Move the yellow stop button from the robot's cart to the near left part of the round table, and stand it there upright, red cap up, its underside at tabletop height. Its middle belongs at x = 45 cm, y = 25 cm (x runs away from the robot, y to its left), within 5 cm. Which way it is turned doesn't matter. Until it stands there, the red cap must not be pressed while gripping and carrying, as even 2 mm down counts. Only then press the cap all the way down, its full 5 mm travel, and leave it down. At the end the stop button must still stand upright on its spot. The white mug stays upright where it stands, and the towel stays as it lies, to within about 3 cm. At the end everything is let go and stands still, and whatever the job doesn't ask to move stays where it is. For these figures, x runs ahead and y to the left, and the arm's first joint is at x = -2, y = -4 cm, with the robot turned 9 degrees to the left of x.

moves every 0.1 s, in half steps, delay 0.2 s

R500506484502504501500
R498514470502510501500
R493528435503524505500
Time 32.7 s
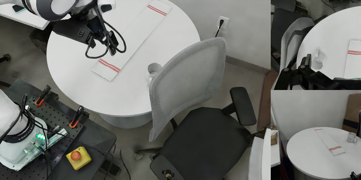C564 R471670370517597486418522553089e372579300

R489538407505538507500
R482548378508558509500
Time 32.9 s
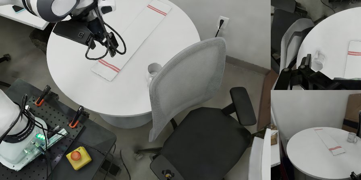C564 R471671368516598486419522554089e372579300

R474554362511570512500
R467556361513580513500
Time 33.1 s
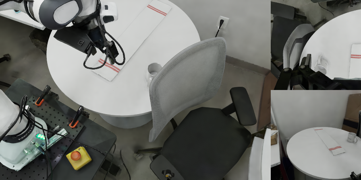C564 R471674362513598484424520562089e370580299

R462554368514584514500
R459552378516588515500
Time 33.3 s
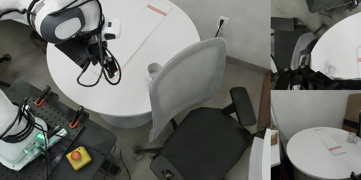C564 R470679351507598484435517574089e368580298

R459550388515588517500
R458550392515588517500
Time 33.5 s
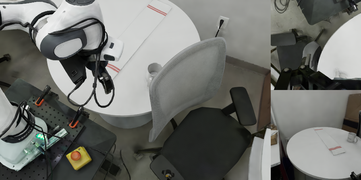C564 R468683341500599486451512587089e365581298

R458548395512588517500
R458550398512588517500
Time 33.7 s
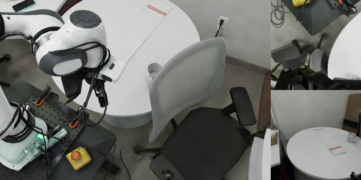C564 R466688332494599490471507595089e363582298

R459552401512588517500
R460558399514590518500
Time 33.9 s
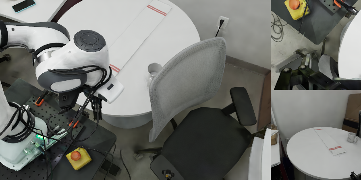C564 R463691324488599495491504600089e362582299

R460562399514590518500
R461572395512590517500
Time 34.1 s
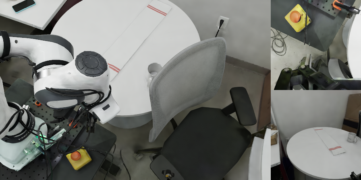C564 R460695316483599501513501599089e361582300

R461580392512590517500
R458592392510584516500
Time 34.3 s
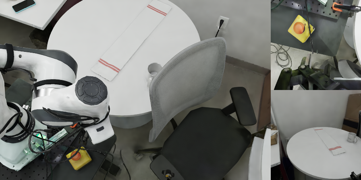C564 R456699308480598508534499594089e362581302

R454600394509580517500
R457602415506564515500
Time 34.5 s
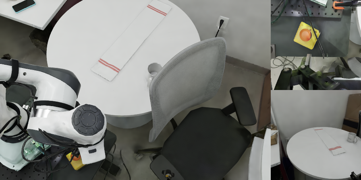C564 R453705300479596516553498585089e364580303

R463600435503548512500
R474586462501530508500
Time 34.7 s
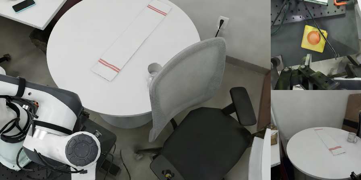C564 R450712292479595523568497573089e369579303

R479570481498516506500
R489544491499506504500
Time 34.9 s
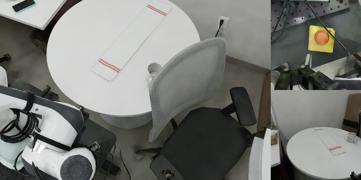C564 R447719288480594527577498564089e376578304

R497524498
R503510500
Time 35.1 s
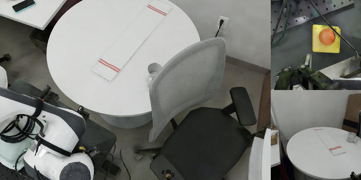C564 R445724286479594527580500561089e382577304

R506504499
R507500501
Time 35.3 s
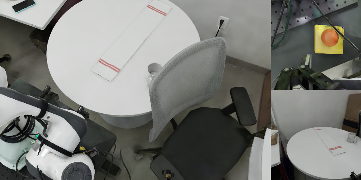C564 R444726286478594526580502560089e384577304

R506500499
R506500499
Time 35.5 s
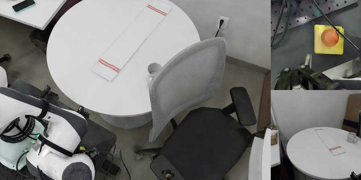C564 R444726286478594527580501560089e385577304

R504500498
hold
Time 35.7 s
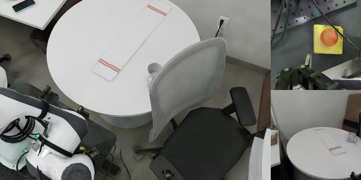C564 R445726286479594527580501560089e385577304

hold
hold
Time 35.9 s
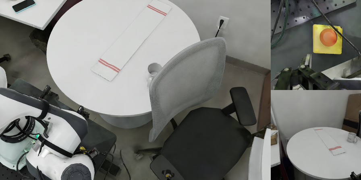C564 R445726286479594528580500560089e385577304

hold
hold
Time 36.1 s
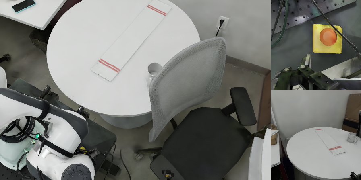C564 R445726286479594527580500560089e385577304

hold
hold
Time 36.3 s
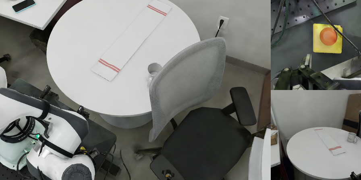C564 R445726286479594527580500560089e385577304

hold
R483520512
R464542523500502500500
R448562533500504500500
R448560533
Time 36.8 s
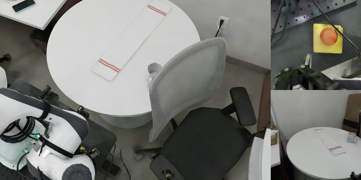C564 R445727286479594527580500560089e386577304

R459564529
R473560524
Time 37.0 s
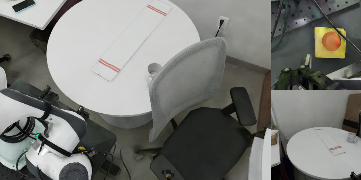C564 R441731288479594528580500559089e388577304

R481558518
R481554511
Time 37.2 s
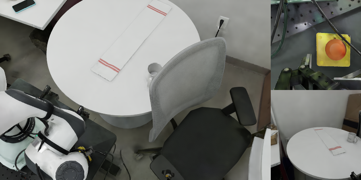C564 R439735290480594529581499559089e392577305

R482544504
R486536499
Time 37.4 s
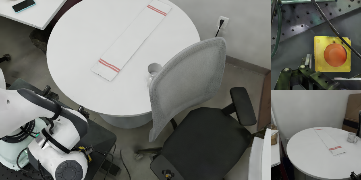C564 R439739292481594530581498558089e398578306

R491530498
R501526498
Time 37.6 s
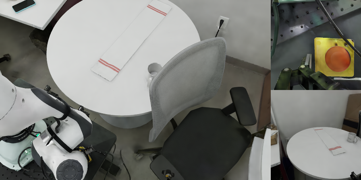C564 R438742293481594529581499558089e404578309

R504524498
R504524498
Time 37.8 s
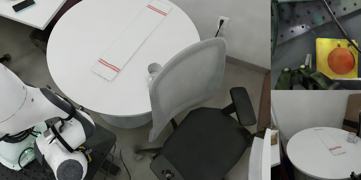C564 R437744293480594529581499558089e408579311

R501524498
R500520497
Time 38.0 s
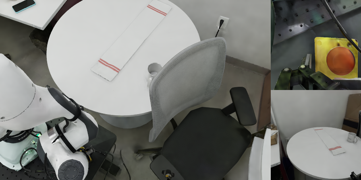C564 R438745293480594529581499558089e412580312

R497514498
R495508496
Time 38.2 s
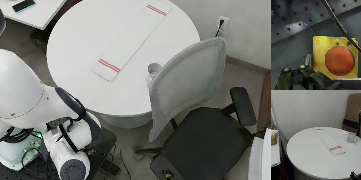C564 R439747293480594528581500559089e415581314

R496504499
R496502499
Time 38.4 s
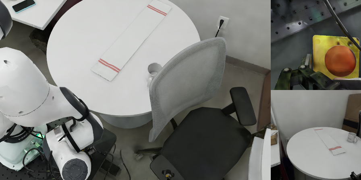C564 R439748293479594528581501559089e417582315

hold
hold
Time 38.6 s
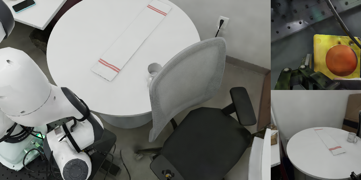C564 R439748292479594527581501559089e418583315

hold
hold
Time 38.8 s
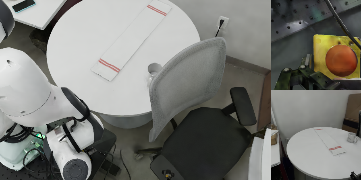C564 R439748292479594527581501559089e418583315

hold
hold
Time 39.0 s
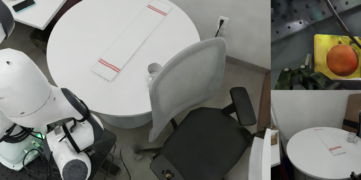C564 R438748292479594528581501559089e418583315

hold
hold
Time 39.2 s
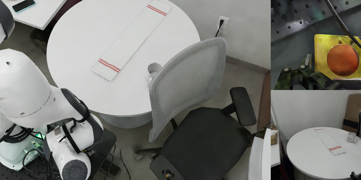C564 R438748292479594528581501559089e418583315

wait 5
R502498501501500498460
R502498501501500498460
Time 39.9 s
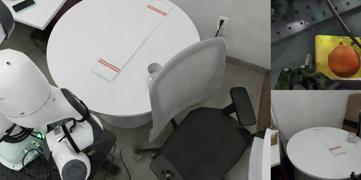C564 R438748292479594527581501559089e418583315

R502498501501500498460
R502498501501502498460
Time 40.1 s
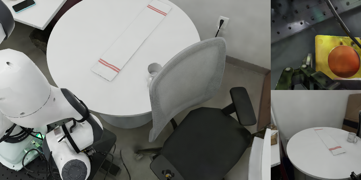C564 R438748292479594527581501559081e418583315

R502498501501502498460
R502498501501502498460
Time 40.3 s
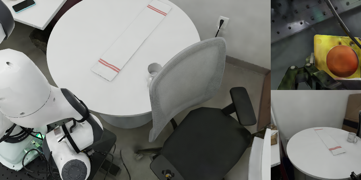C564 R438748292479594528581501559076e418583315

hold
hold
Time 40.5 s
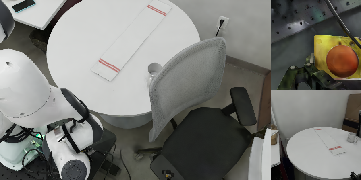C564 R438748292479594528581500559076e418583315

hold
hold
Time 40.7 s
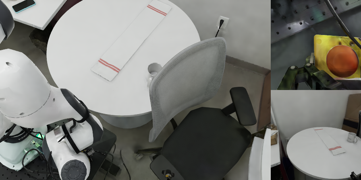C564 R438748292480594528581500559076e418582314

R506482499
R508466499
R519430505
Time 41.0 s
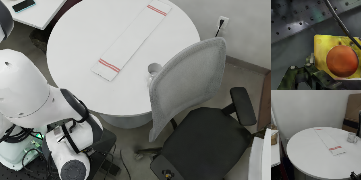C564 R438748292480594528581500559076e417582314

R528400520
R546374562503492500490e269472424
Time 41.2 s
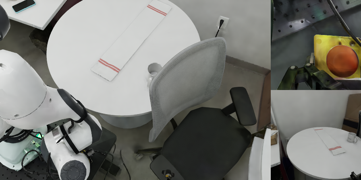C564 R438746291479594527580501560076e414581313

R560358598505482497490
R561372638504468495490
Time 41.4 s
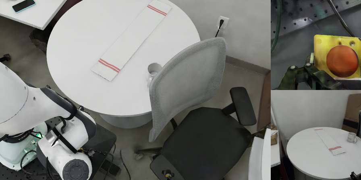C564 R440741290477594525579503561076e404579309

R552394656501458498490
R531428670498448503490
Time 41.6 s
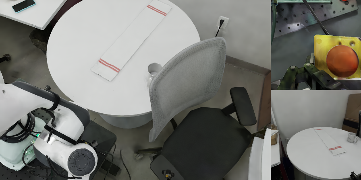C564 R445731298477594526575500566076e390577305

R512456678493440505490
R492476680492432507490
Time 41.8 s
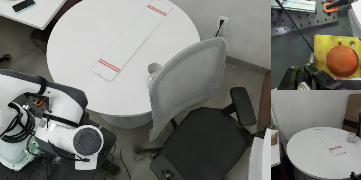C564 R450723309478594526567496574076e380577303

R480486683493428509490
R467494680493424509490
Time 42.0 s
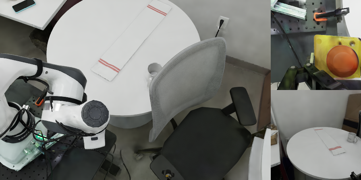C564 R452719323475595521554495584076e378578302

R460498675491420508490
R456504672491416508490
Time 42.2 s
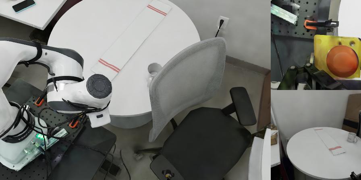C564 R450718337472595516538496593076e381577303

R453510669491412508490
R448518668489410507490
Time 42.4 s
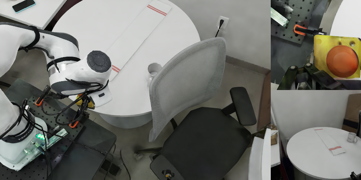C564 R447717351470595510518496598076e384577305

R445524669489410507490
R441532670487410507490
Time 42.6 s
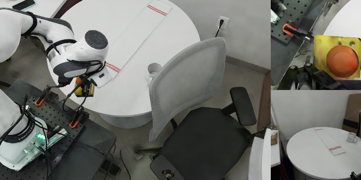C564 R443717363470595503497496600076e388576310

R440538672487412507490
R437546672487414507490
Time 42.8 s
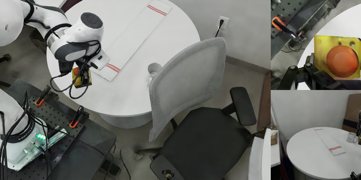C564 R438718376470595496474496597076e392576317

R433552674488416506490
R432560673488420506490
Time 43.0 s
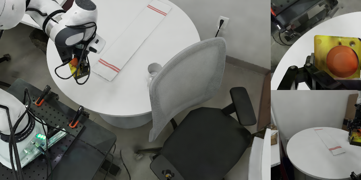C564 R434719388473596489454497589076e394577326

R430564672488422506490
R430574669486428504490
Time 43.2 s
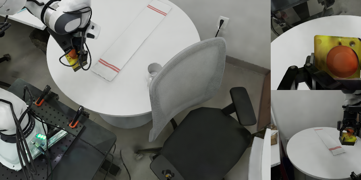C564 R429721401476596483436498577076e396578336

R431582665486430502490
R433598659484438500490
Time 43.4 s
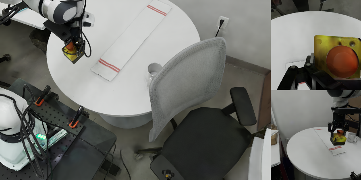C564 R423724413479596479423497564076e397582346

R435612653486444499490
R443630636486462499490
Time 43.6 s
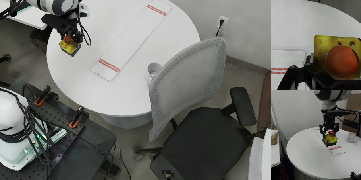C564 R418728425483596476414497550076e398586356

R448644620486476499490
R462650590486486499490
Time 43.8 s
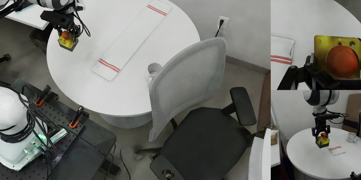C564 R413734436486596474408498539076e398592366

R472650567487492497490
R481636546490494497490
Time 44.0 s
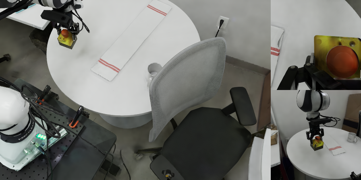C564 R409742445487595473406497534076e399600375

R484622533491496495490
R485598522492498497490
